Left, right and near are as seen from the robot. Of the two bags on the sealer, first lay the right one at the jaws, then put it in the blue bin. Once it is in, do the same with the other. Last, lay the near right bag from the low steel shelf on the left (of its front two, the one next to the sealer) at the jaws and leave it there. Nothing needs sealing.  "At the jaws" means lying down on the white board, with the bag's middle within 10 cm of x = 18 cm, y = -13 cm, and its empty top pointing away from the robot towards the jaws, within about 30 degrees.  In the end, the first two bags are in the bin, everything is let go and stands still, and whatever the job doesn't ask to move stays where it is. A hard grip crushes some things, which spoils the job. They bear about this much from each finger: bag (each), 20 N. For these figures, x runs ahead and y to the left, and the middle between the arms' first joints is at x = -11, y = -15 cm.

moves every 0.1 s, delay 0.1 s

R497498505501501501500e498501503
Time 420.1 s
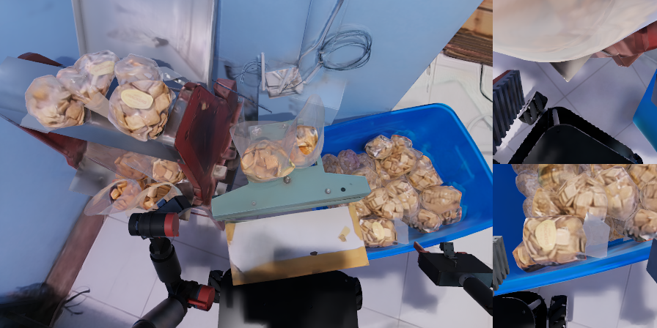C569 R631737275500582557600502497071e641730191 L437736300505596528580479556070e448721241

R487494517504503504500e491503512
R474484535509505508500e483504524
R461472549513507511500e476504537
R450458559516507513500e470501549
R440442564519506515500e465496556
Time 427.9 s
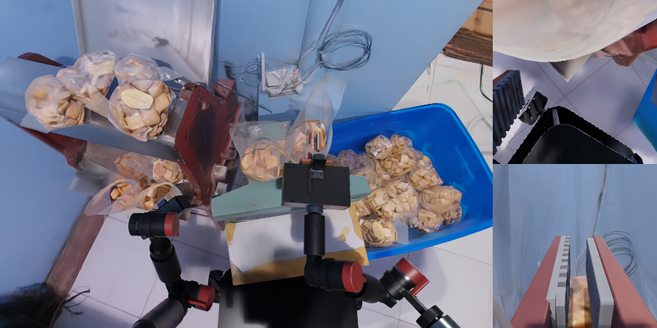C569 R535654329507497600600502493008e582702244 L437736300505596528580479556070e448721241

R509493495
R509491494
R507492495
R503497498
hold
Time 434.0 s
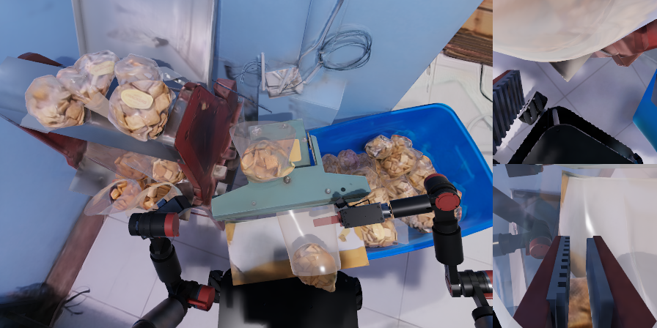C569 R539699285411544490541588523008e633713248 L437736300505596528580479556070e448721241

R499504501
R499504501
R500504501
R500503501
R500502501
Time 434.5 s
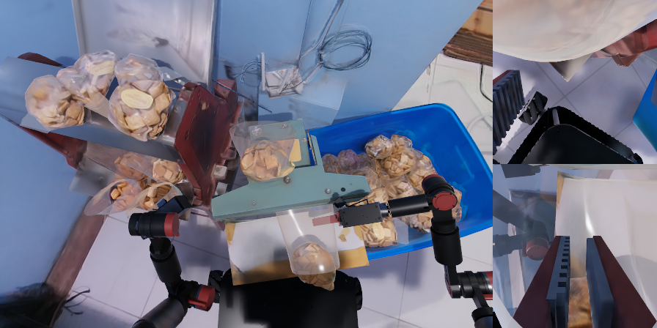C569 R539701286411544490541588523008e633713247 L437736300505596528580479556070e448721241

R500502500
R500502500
R500503500
R500503500
R500503500
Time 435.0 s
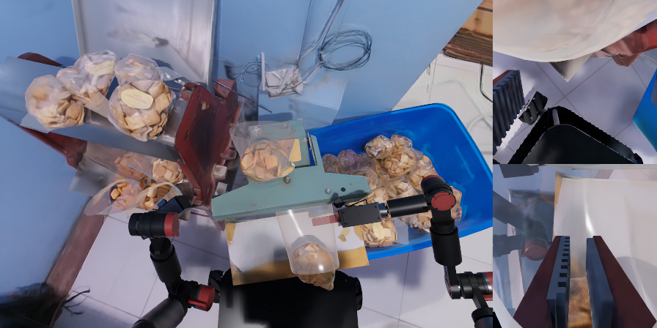C569 R539702286411544490541588523008e634714246 L437736300505596528580479556070e448721241

R500503500
R500502500
R500502501
R500503501
R500503500
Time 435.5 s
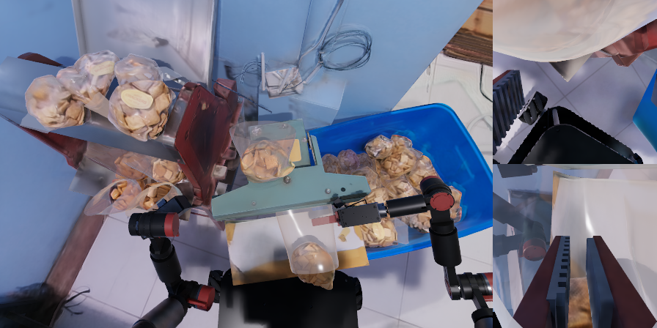C569 R539704286411544490541588523008e634714246 L437736300505596528580479556070e448721241

R500501500500500500538
R500500500500500500538
R500501500500500500529
R500501500500500500517
R500500500500500500505
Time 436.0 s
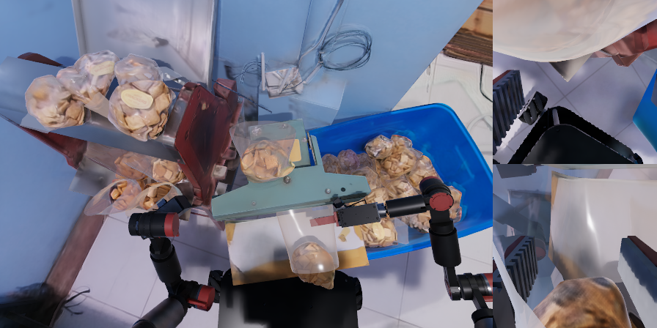C569 R539704286411544490541588522046e634714246 L437736300505596528580479556070e448721241

hold
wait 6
R500500500500500500495
R500500500500500500495
R500500500500500500491
R500500500500500500491
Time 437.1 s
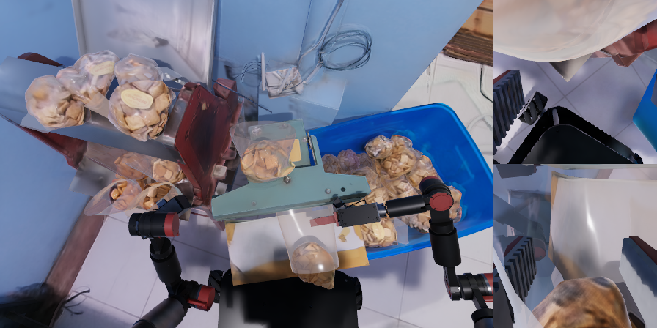C569 R539704286411544490541588522039e634714246 L437736300505596528580479556070e448721241

R500500500500500500491
R500500500500500500491
R500500500500500500491
R500500500500500500491
R500500500500500500491
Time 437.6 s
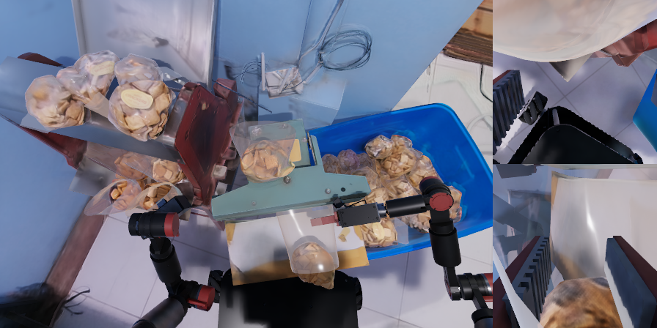C569 R539704286411544490541588522024e634714246 L437736300505596528580479556070e448721241

R500500500500500500491
R500500500500500500491
R500500500500500500492
R500500500500500500493
R500500500500500500494
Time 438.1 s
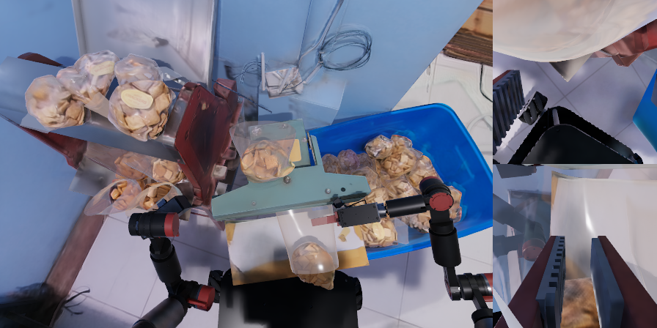C569 R539704286411544490541588522009e634714246 L437736300505596528580479556070e448721241

hold
hold
hold
hold
R500494498
R500489496
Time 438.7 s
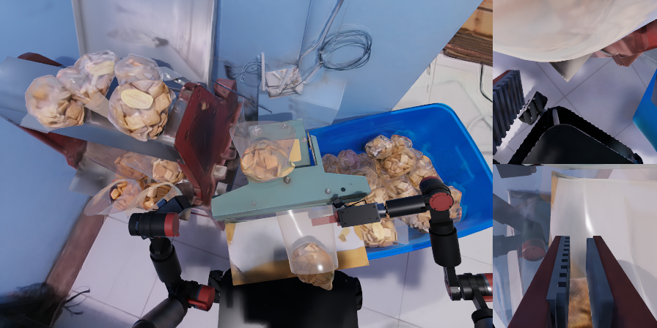C569 R539704286411544490541589521008e634714246 L437736300505596528580479556070e448721241

R501488494
R501487495
R500492497
R501493497
R501489495
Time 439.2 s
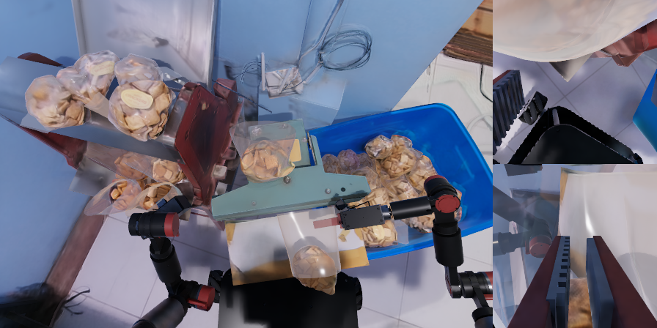C569 R539699283411544490541588521008e634713247 L437736300505596528580479556070e448721241

R501487494
R501487493
R501493496
R501498500
hold
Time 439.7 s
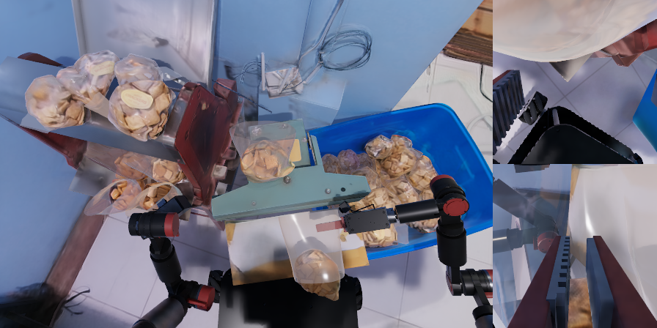C569 R540694281411544490541588522008e634713248 L437736300505596528580479556070e448721241

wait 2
R502498501501500503500e501503496
R510492504502502508500e505510487
R522487509503505514500e509518475
R537484516506508520500e514524463
R551485520509513521500e517525453
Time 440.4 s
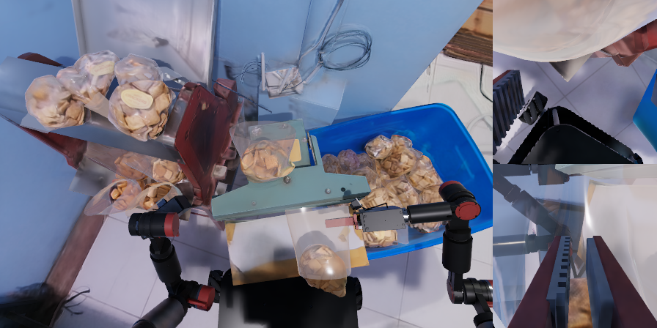C569 R549688285403525499524593527008e637718238 L437736300505596528580479556070e448721241

R565489522511518519500e519524446
R577494521513521516500e520519442
R582499517513522511500e520513442
R581502511513523506500e520508445
R571502505511520502500e517503452
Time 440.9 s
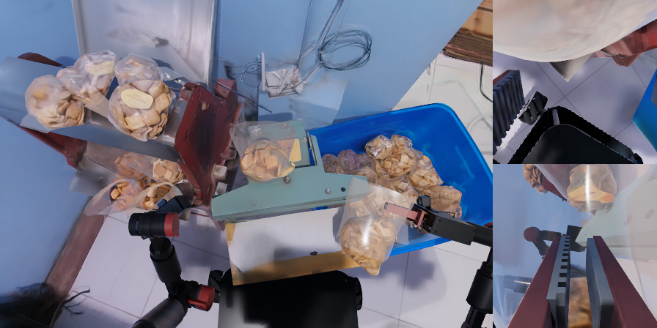C569 R590684294408496538515587546008e645727212 L437736300505596528580479556070e448721241

R555503501508515500500e513500465
R532502499505509499500e507499478
R512500499502503500500e502500492
R502501500
R500500500
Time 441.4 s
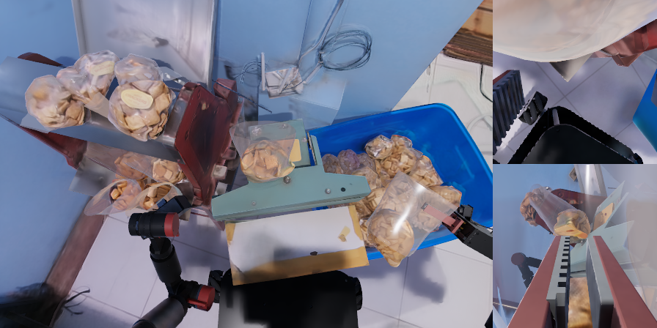C569 R606685293414492551523583550008e650727199 L437736300505596528580479556070e448721241

hold
hold
R503503504500502499500e501500501
R509512517499505496500e502499504
R518523532499508493500e503498509
R528535544499512490500e504498512
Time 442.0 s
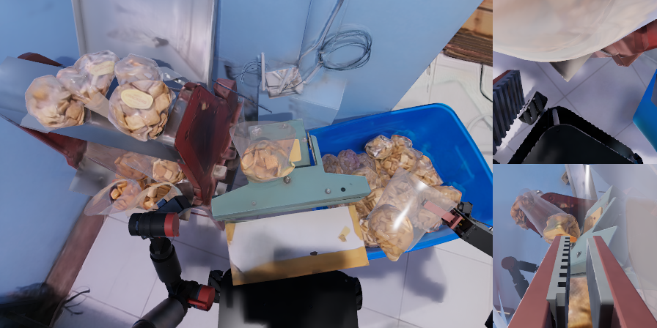C569 R610690300418497557530582548008e650727201 L437736300505596528580479556070e448721241

R537546552498514486500e504497515
R545556555497515483500e505496518
R552563555496516480500e506495519
R558569551495515477500e507493521
R563574543494512475500e507492522
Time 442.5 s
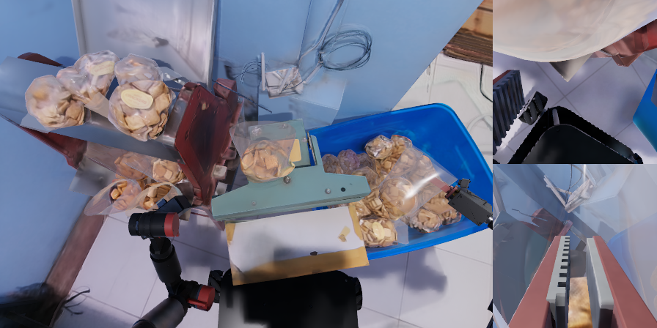C569 R637722328441527577568568528008e653725210 L437736300505596528580479556070e448721241

R564576534492510474500e507491522
R562574524491508474500e507491521
R559570513490505475500e506491520
R554563505489502477500e506490519
R547554499489500479500e506490517
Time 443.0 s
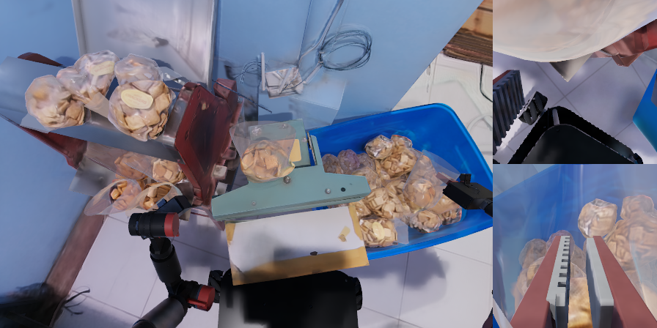C569 R670762338472562573595531509008e657720220 L437736300505596528580479556070e448721241

R540545495491498481500e505492514
R531536493492497485500e504493511
R522525493494498490500e503495508
R512513496497499494500e502497504
R504505499e501499502
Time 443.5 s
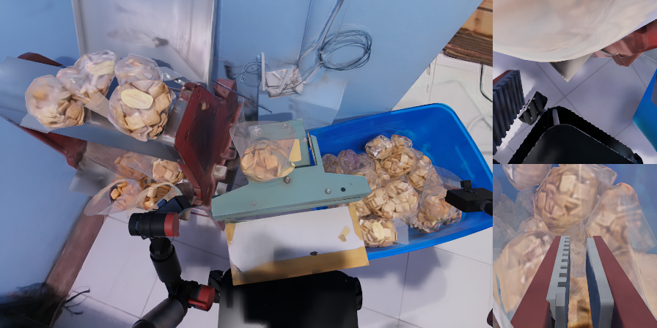C569 R684779335487577563599509509008e660717226 L437736300505596528580479556070e448721241

hold
hold
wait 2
R500502500
R500504500
R500504500
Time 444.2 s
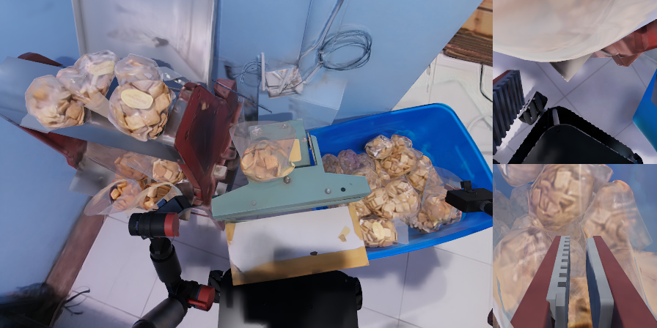C569 R685780335488577563599508509008e660717226 L437736300505596528580479556070e448721241

R500504500
R500503500
R500503500
R500502500
R500502500
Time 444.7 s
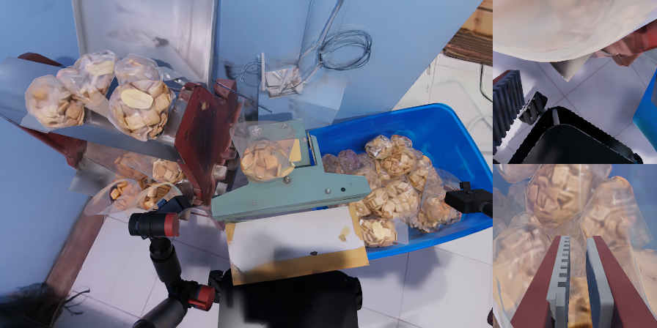C569 R685782334488577562599508509008e660716226 L437736300505596528580479556070e448721241

R500502500
R500502500
R500502501
R500502500
R500502500499499500500
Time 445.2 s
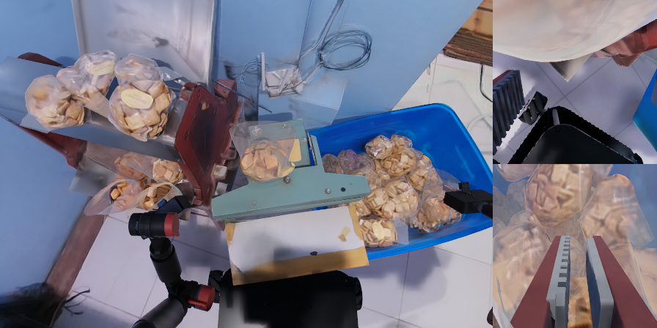C569 R685783335488577563599508509008e659716227 L437736300505596528580479556070e448721241

R500502500
R500502500
R500502500
R500502500
R500503500
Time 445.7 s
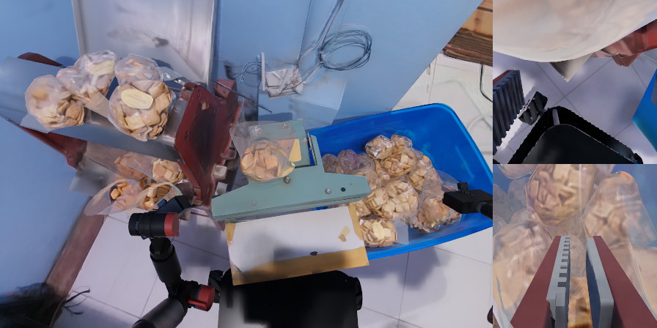C569 R685785334487578562599509510008e660716227 L437736300505596528580479556070e448721241

R500502500500500500540
R500500500500500500540
R500499500500500500540
R500500501500500500540
R500500500500500500529
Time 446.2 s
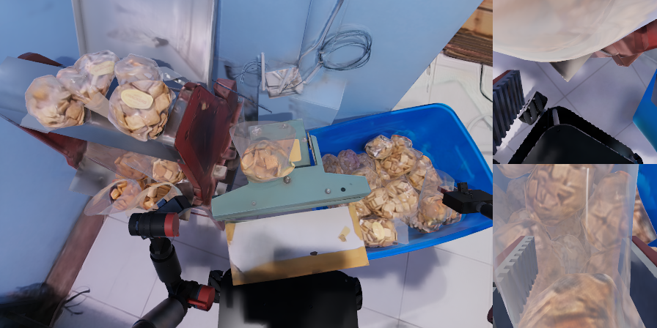C569 R685785335487577562599509510053e660716228 L437736300505596528580479556070e448721241

R500500500500500500517
R500500500500500500505
hold
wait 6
R501493501e501500499
R503474501e504500496
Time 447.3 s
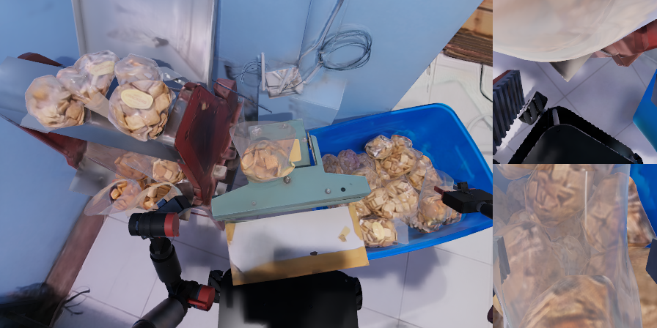C569 R685784335487577562599509510070e660716227 L437736300505596528580479556070e448721241

R503455499501500500500e507500493
R501448495e508500492
R500454492e508499493
R500472493e506498496
R500489497e503499499
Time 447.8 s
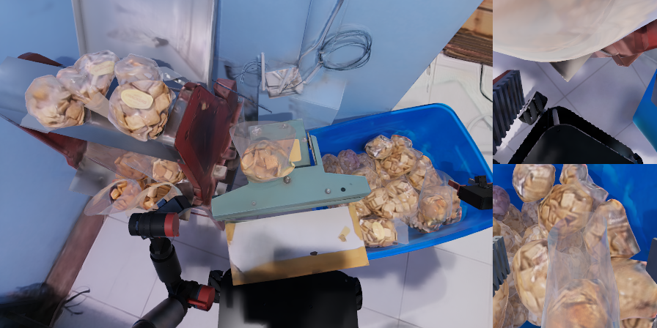C569 R685760333487576563599509510070e663716224 L437736300505596528580479556070e448721241

hold
hold
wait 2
R485495507501498502500e496499506
R445482526505492508500e485500517
R393459547511484515500e470500531
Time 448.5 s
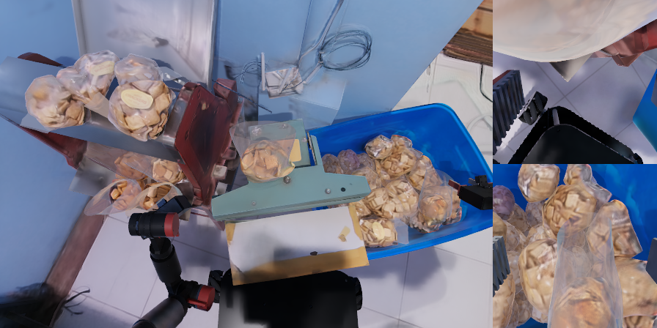C569 R676757338480574564598513515070e659715228 L437736300505596528580479556070e448721241

R349430555516477520500e456496542
R403453532511485513500e471497526
R390436523512482514500e466492528
R330387517519470521500e446482543
R384420506513479514500e462487528
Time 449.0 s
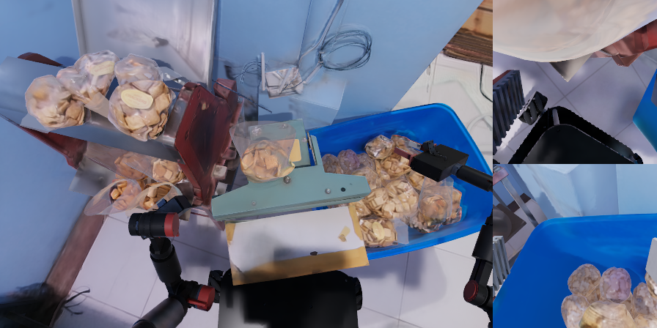C569 R603717359433540563574531559070e642712244 L437736300505596528580479556070e448721241

R391413488513479513500e461482525
R420436487510484509500e471487517
R403415469513479511500e463480519
R374386442517470515500e450470523
R421424457512481509500e467480514
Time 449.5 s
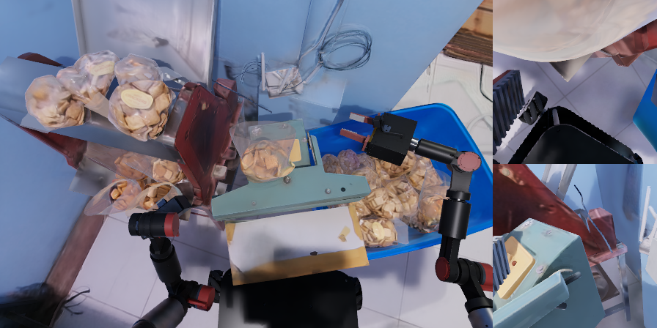C569 R547669345407509535536523590070e622702258 L437736300505596528580479556070e448721241

R442443456509484507500e473482509
R435435443510480507500e469478509
R454451455508486505500e477483506
R483482482503495502500e492495501
R497498496
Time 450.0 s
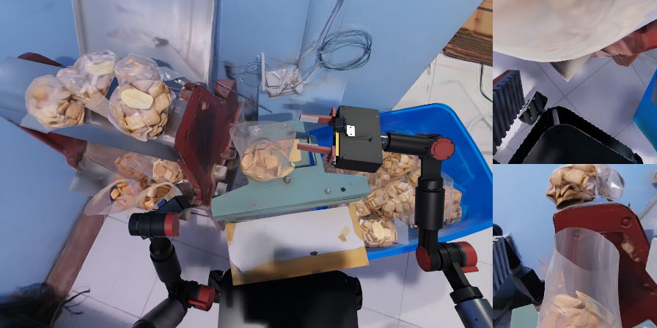C569 R523647326401498513513513598070e608693263 L437736300505596528580479556070e448721241

hold
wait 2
R497505501500500500495
R493510501500500500495
R492511501500500500493
R493510501500500500494
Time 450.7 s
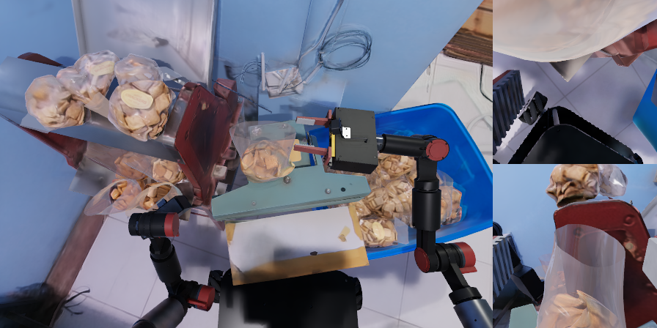C569 R521650327401498513513513598064e607693262 L437736300505596528580479556070e448721241

R493511500500500500491
R492511500500500500491
R492511501500500500492
R493511501500500500496
R492511500500499500491
